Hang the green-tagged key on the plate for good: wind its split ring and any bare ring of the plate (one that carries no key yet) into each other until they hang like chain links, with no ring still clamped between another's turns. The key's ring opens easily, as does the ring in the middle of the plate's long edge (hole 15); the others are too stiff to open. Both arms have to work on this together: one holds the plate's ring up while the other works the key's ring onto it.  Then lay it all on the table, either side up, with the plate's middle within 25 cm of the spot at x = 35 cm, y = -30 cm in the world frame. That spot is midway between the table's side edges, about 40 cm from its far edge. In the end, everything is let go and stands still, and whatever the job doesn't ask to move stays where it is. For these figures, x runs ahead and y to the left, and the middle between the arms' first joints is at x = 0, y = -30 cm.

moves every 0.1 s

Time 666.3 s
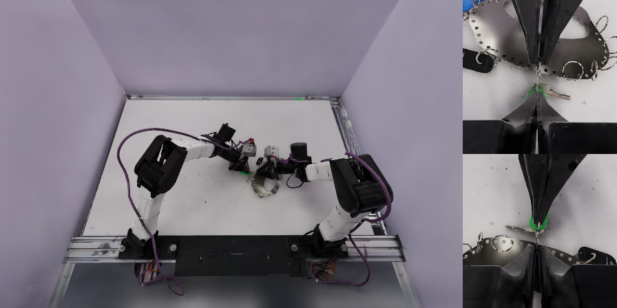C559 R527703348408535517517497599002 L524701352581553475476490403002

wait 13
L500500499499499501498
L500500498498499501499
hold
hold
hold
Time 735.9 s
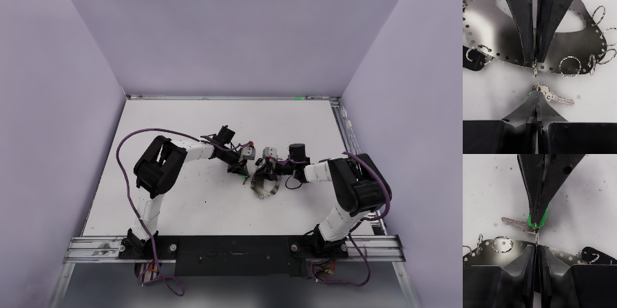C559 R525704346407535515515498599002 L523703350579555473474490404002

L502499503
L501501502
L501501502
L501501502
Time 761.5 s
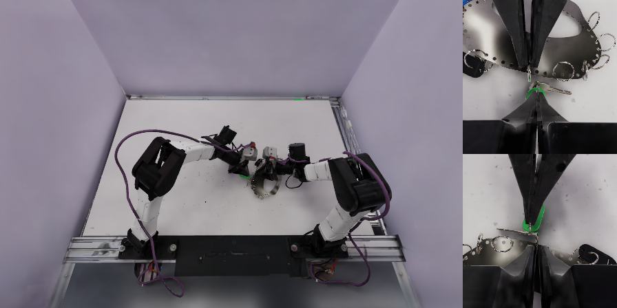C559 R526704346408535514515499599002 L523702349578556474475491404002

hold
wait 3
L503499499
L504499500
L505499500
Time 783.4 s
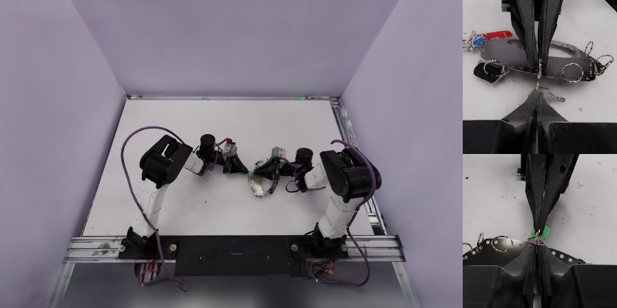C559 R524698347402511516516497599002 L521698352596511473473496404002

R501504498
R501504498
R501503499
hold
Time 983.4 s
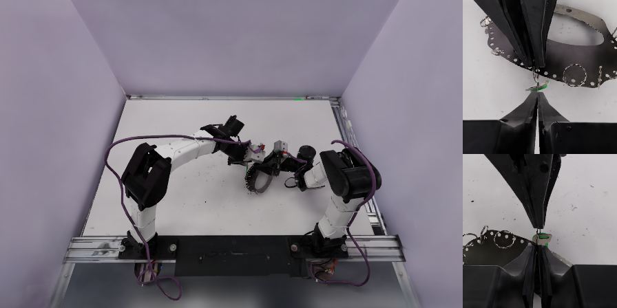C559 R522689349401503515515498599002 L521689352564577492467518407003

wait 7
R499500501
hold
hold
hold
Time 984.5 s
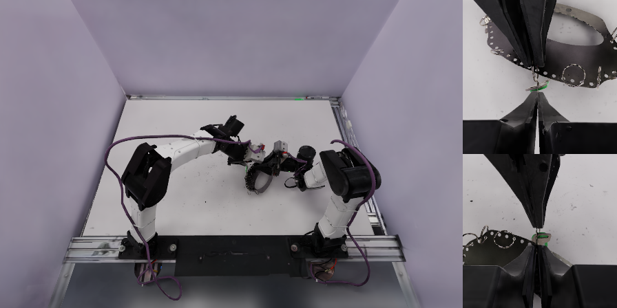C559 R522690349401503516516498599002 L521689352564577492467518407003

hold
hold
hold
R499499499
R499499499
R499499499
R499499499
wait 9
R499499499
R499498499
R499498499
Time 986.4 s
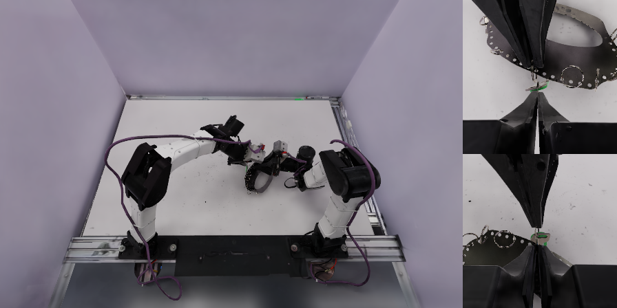C559 R522690349401503517517498599002 L521689352564577492467518407003

hold
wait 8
R501499499
R501499498
R501500498
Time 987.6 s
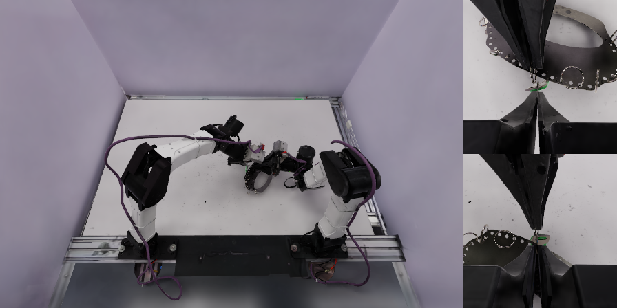C559 R522689349401503517517498599002 L521689352564577492467518407003

R501500498
R501501498
R501502498
R501502498
R501502498
R501502498
R501502498
R501502498
R501502498
R501502498
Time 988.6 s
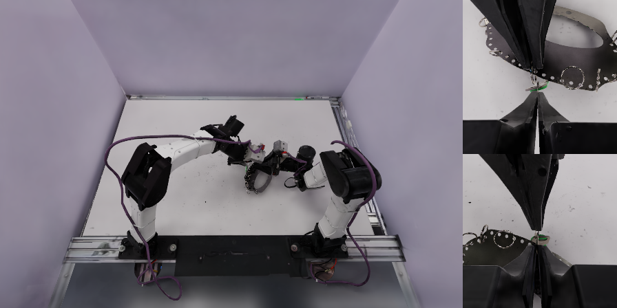C559 R522689349401503517517497599002 L521689352564577492467518407003

R501502498
hold
hold
hold
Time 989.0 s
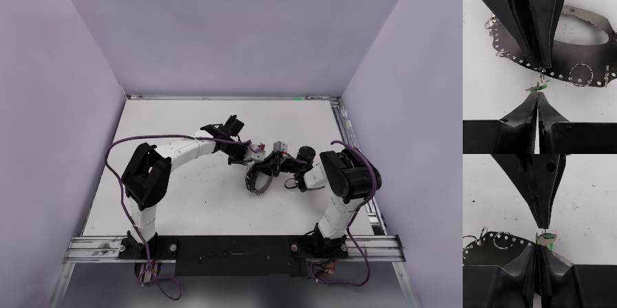C559 R522690348401503516515499599002 L521688353565576493468519407003

R500499503 L499501498
R500499504 L498502496
R500499504 L497502496498500502497
R501499504 L497502496
R500500505 L497502497
R499501505 L497502497
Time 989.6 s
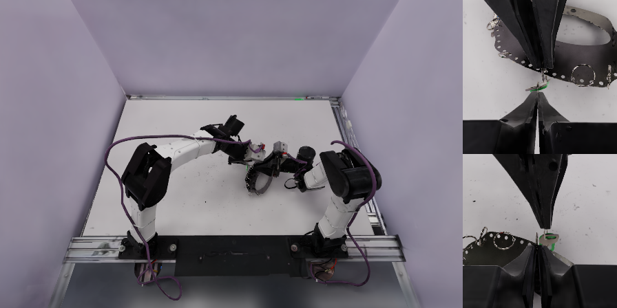C559 R522690348401503515515499599002 L521688353564576493467519407003

R499501505 L498501498
R499501505
R499500505
R499500505
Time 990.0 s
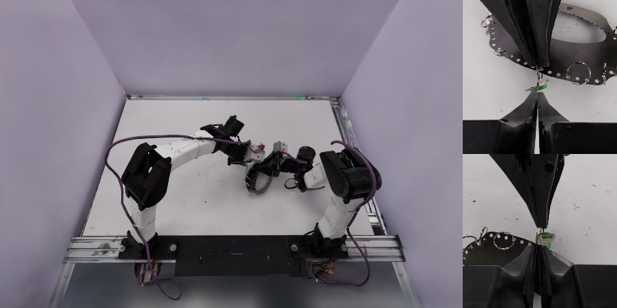C559 R522690348401503515515499599002 L520689352564577492467518407003

R499500504
R499501504
R500501503
R500500502
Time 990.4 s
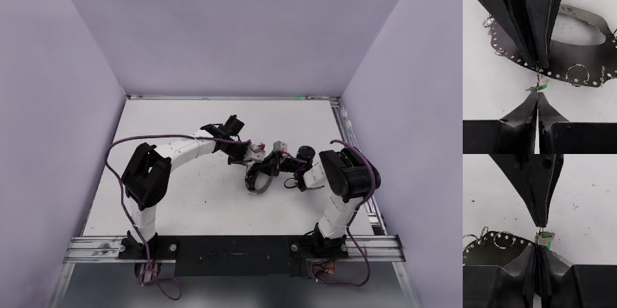C559 R522690348401503515515499599002 L521688353564577493467518407003

R500499502
R500498502
R500498502
hold
hold
hold
hold
R500498502
R500498501
R500498501
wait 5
R500498501
R501498501
R500498501
R500498501
hold
hold
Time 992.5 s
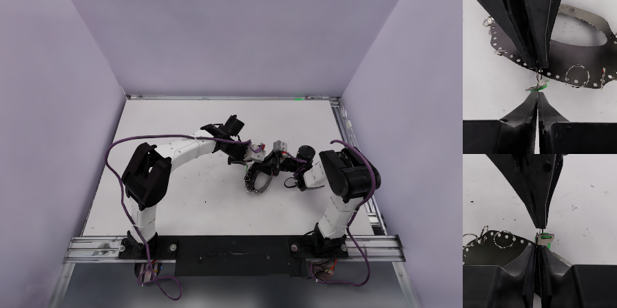C559 R522690349401503516515499599002 L521688353564577493468518407003

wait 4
R500501501 L500501498
R501501502
R501501501
L500501498
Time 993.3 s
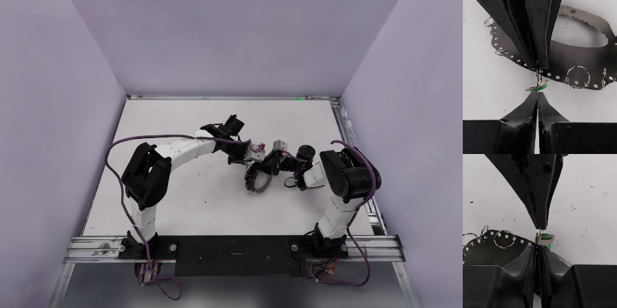C559 R522689349401503516516499599002 L521688353564577493468519407003

L500501498
L500501498
L500501498
L500501498
L500501498
L500501498
L500501498
L500501498
L500501498
L500501498
hold
R500500500 L500501498
R500500501 L500501498
L499501498
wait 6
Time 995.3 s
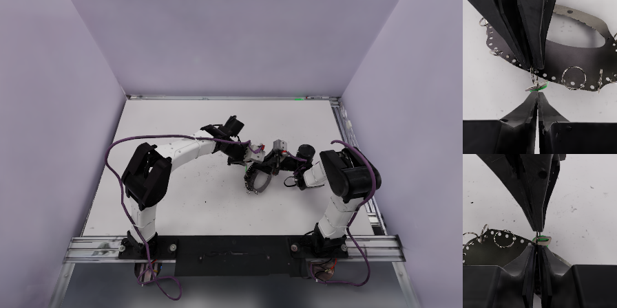C559 R522689350401503515515498599002 L521689352564577492467517407003

L501497501
R501504496 L499497506
R501504495 L498497508
R501504495 L498497508
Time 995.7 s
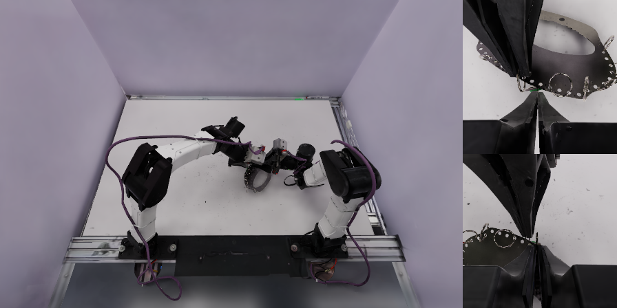C559 R522688351401503516516497599002 L521689351564576490466516407003

R500504495 L498497508
R500504495 L499497508
R500504495 L499497507
R501504495 L500497506
R500503497 L500497505
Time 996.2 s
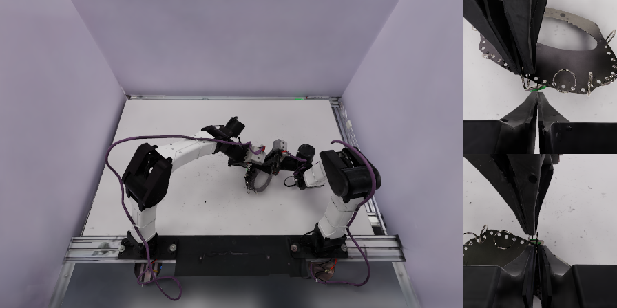C559 R522689350401503516516498599002 L521689351563577490466516407003

R500501498 L501497505
L501497504
L501497503
L501498502
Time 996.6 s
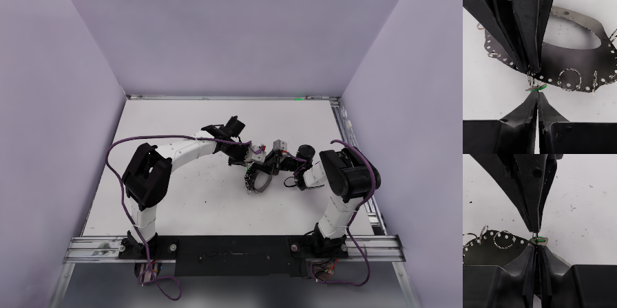C559 R522689349401503516516499599002 L521689352563577492467518407003

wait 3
R501499499
R502499498
R502500498
R502499498
R501499498
R501498498
R501498498
R501498498
R501498498
R500498498
R500498498
R500498498
R500498498
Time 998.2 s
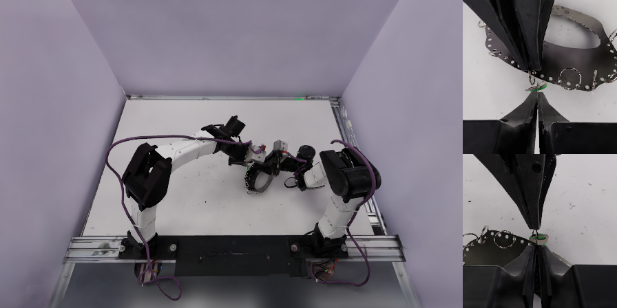C559 R522690349402504517517499599002 L521689352563577492467518407003

R500498498
R499498498
R499499499
hold
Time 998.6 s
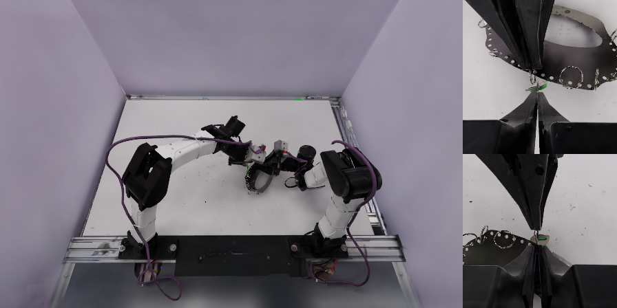C559 R522689349401503516516498599002 L521689352563577492467518407003

hold
hold
R500500500
R501500500
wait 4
R501500499
R502500499
hold
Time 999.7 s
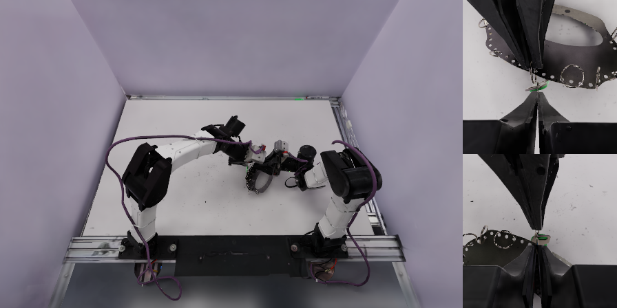C559 R523689349401503516515498599002 L521689352563577492467518407003

hold
hold
R501501501
R501501502 L498502497
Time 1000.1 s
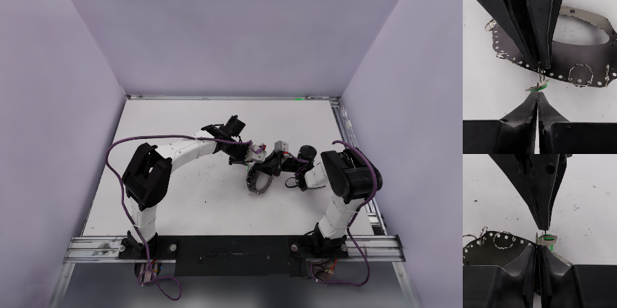C559 R523689348401503514514499599002 L522688353564576493467520408003

R501501503 L497502497
R501500504 L498502497
R501500503 L498502497
R501500503 L498502497
R501500502 L498502497
R501500502 L498502497
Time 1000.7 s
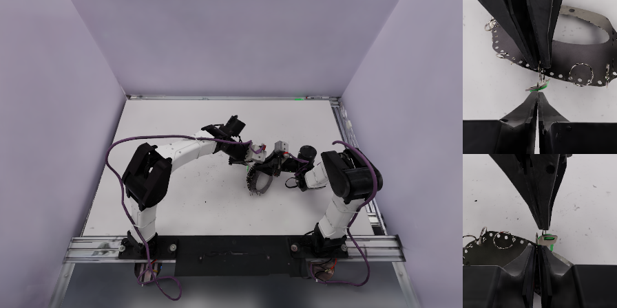C559 R523689348401503514514499599002 L522688353564576493467519408003

R500500502 L498502497
L498501498
hold
hold
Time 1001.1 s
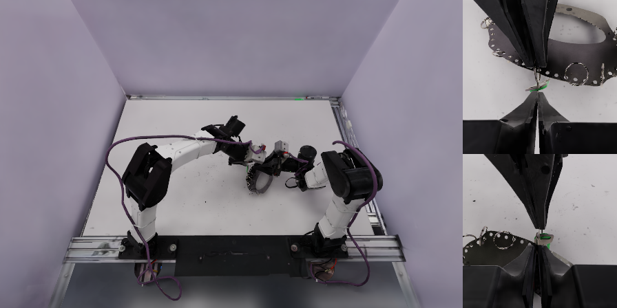C559 R523689348401503515515499599002 L521689352564577492467518407003

hold
hold
R501500501
hold
hold
hold
hold
hold
hold
R499500501
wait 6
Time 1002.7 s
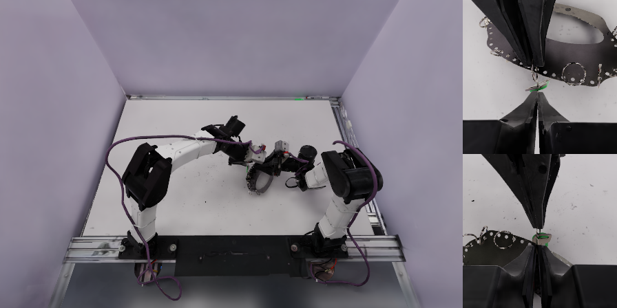C559 R523689349401503516516499599002 L521689352564577492467518407003

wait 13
R500501499
hold
hold
hold
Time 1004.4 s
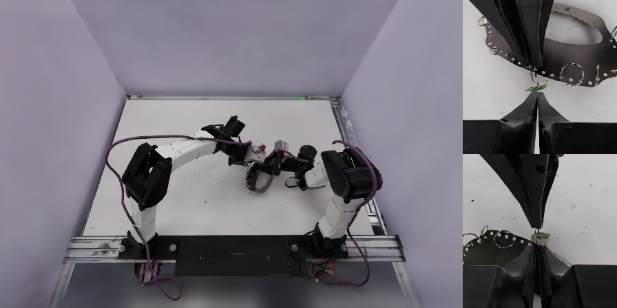C559 R523689349401503516516499599002 L521689352563577492467518407003

hold
hold
hold
R500500498
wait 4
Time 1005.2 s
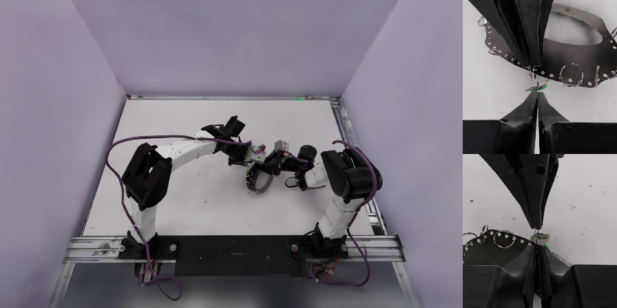C559 R523689349401503516516498599002 L521689352563577492467518407003

R500501498
R500501498
hold
hold
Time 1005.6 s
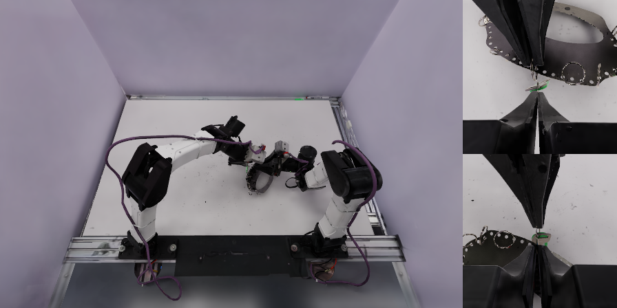C559 R523689348401503516516498599002 L521689352563577492467518407003

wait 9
R499500500
hold
hold
hold
hold
hold
hold
R499501501
hold
hold
hold
hold
R499501500
R499500499
hold
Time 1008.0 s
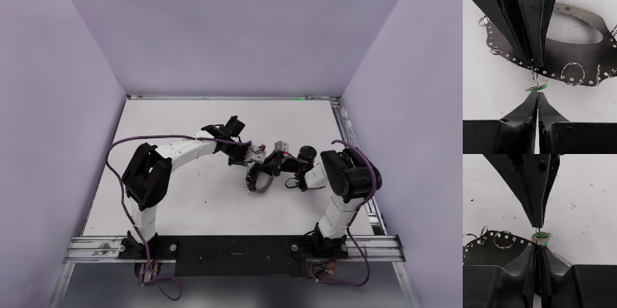C559 R523690348401503516516498599002 L521689352563577492467518407003

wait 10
R499499500
hold
hold
hold
hold
R498500500
R497500500
R498500500
hold
hold
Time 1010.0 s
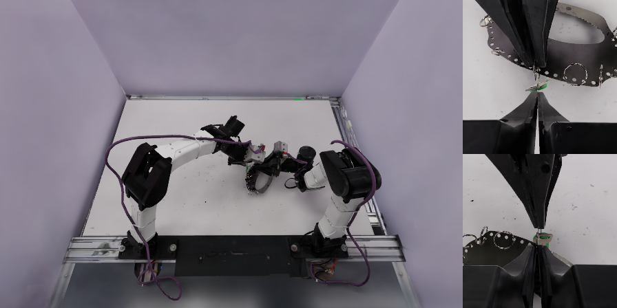C559 R522690348401503516516498599002 L521689352563577492467518407003

L502499499
L502499499
hold
R497501502
R496501502
R496501503
R497502503
R499501504
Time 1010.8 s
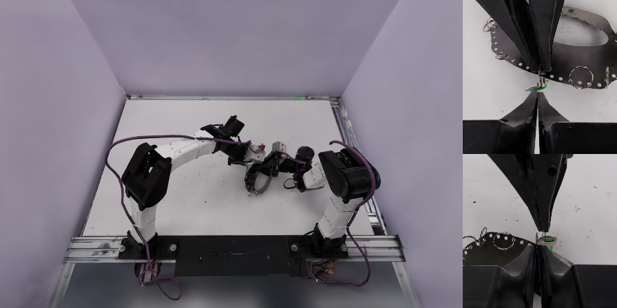C559 R521690348401503515515498599002 L521689353563577492467518407003

R501502505
R501501505
R501501505
R501501504
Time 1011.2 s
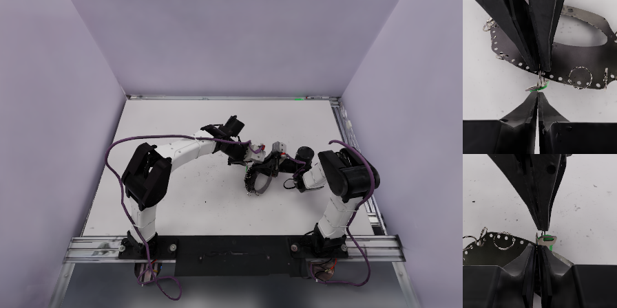C559 R521690348401503515515499599002 L521689353563577492467518407003

R501500504
R501499504
R501499503
R501499502
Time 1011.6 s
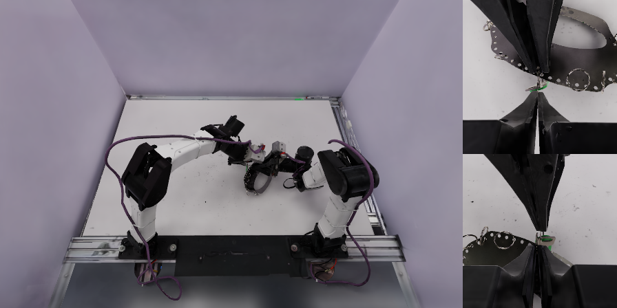C559 R521690348401503515515499599002 L521689353564577493467518407003

R500499501
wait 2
R503499500
R506498499
R505498499
R504498498
R504498498
R504498499
R504498499
R503498498
R503498498
R502499499 L498502500
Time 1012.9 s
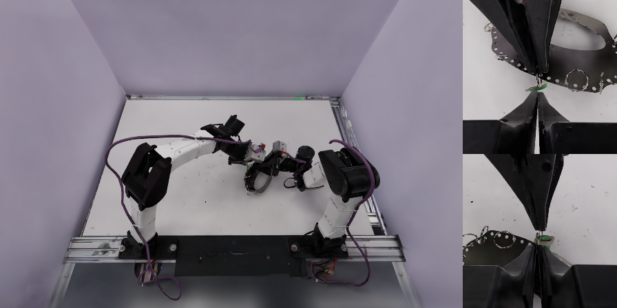C559 R521690349401503515515498599002 L521688353564576492467519407003

R502499498 L498503500
R501500498 L497503500
R501501498 L498503499
R501501498 L497503499
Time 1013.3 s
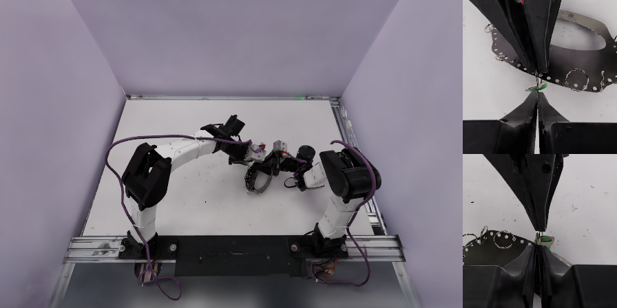C559 R522689349401503515515499599002 L522688353565576492467519408003

R500502499 L497503499
L497503500
L497503499
L498503499
R502500499 L498503499
R505499498 L498503499
R505499499 L498503500
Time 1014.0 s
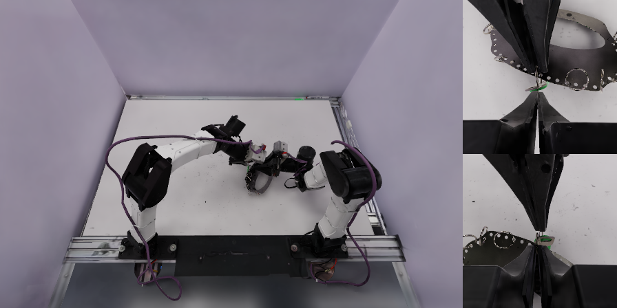C559 R522689348401503515515499599002 L522688352564576492466519408003

R504499500 L498503500
R502499501 L496503502
R502499501 L496503502
R502499502 L496502502
R502499502 L496503502
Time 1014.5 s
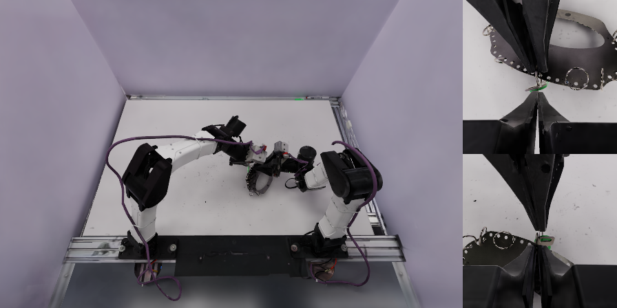C559 R523689348401503515515499599002 L522688352565576492466519408003

R502499501 L496503502
L496503501
L496503501
L496503501
